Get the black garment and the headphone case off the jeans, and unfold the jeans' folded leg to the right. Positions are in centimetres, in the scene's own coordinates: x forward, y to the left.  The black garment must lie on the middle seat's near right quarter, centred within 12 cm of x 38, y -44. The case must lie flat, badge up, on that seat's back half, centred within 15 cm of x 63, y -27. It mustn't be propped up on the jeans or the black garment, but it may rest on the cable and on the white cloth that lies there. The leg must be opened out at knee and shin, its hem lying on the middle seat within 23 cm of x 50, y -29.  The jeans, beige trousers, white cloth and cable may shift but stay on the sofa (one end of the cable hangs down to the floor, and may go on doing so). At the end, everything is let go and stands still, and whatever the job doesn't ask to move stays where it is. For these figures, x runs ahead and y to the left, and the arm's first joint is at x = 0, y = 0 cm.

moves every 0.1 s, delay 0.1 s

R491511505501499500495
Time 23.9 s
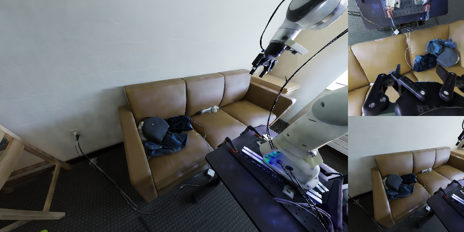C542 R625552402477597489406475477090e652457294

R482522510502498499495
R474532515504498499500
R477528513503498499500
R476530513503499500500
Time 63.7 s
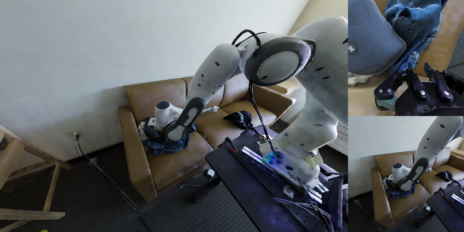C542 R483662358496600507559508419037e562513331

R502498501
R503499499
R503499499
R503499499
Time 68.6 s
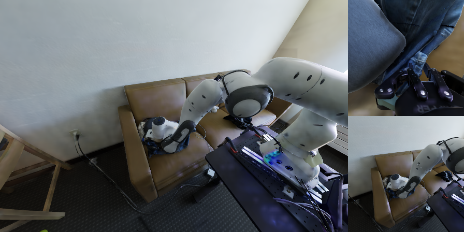C542 R477688356496600507559508419025e558540330

R502501499500500500476
R501500500500500500482
R500500501501500500484
R500499502501500500485
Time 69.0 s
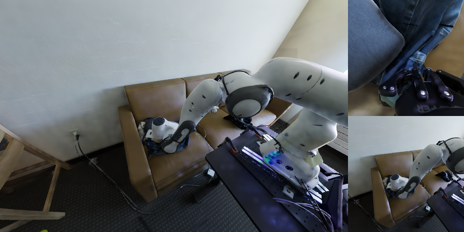C542 R478689355497600507559508419015e558540330

R500499502501500500485
R500499502
R500499502
R500499502
R500499502
R500499502
R500499502
R500499502
R500499502
R500499503
R500499503
R500499503
R500499503
R500499503
R500499503
R500499503
R500499503
R500499503
R511494496500500500490
R522488489
R533483482499501500490
R543478476498502499490
R552473472497502497490
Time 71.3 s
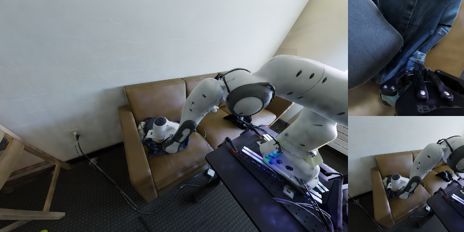C542 R480687353494600507558509419008e558536330

R557469468497502495492
R560459469496503497493
R561449472494503500493
R549454480495503500493
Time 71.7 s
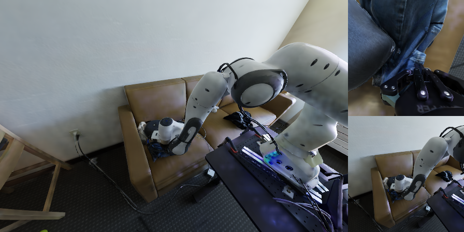C542 R490683347494600503557506418008e559526330

R550442486493503503493
R550432490492503506493
R544442493493502505493
R547436497493502507493
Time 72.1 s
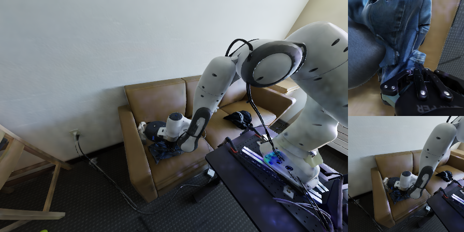C542 R498671344489599497554503416008e564512336

R547430500492502509493
R540443499494501507493
R533457500497499504493
R525472500
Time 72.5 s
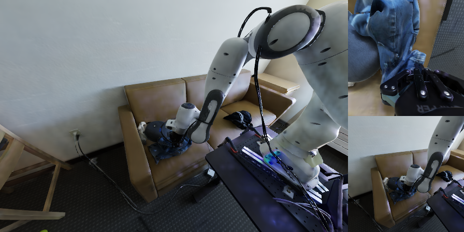C542 R506658345482598490551500414008e572501345

R517482496
R513487495
R511488497
R511489499
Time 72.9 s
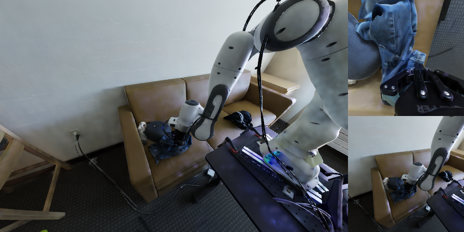C542 R508655344481598489552501415008e574497346

R510492500
R507495501
R504498502
R502501502
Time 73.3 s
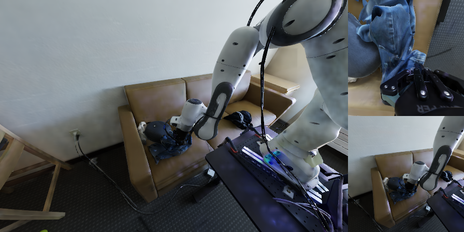C542 R510653343481598490553501415008e576494345

R500503502
R499503501
R498503500
R498503500
